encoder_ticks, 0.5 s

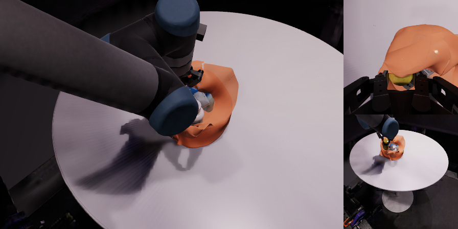R joints -192 -68 113 -145 -69 -41, 608 99 122, 23 32 -92, 54 -83 -15, 38. Camera 180 -388 727, 44 50 -75, 75 -66 0
-137,1272,3336,398,1264,1578,38

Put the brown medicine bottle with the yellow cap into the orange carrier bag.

-112,1288,3304,429,1220,1590,0
